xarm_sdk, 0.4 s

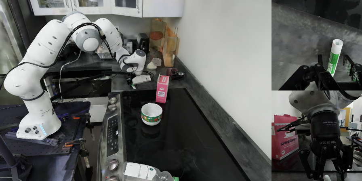R 524 410 13, -11 39 -92, -95 -30 -1, 44. Camera 431 -717 686, 8 84 -54, 100 -10 0
arm.set_servo_cartesian([524.1, 410.1, 13.0, -179.2, 23.7, -72.4])
arm.set_gripper_position(425)

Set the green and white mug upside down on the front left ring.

arm.set_servo_cartesian([524.7, 372.9, 99.0, -180.7, 17.8, -74.3])
arm.set_gripper_position(421)
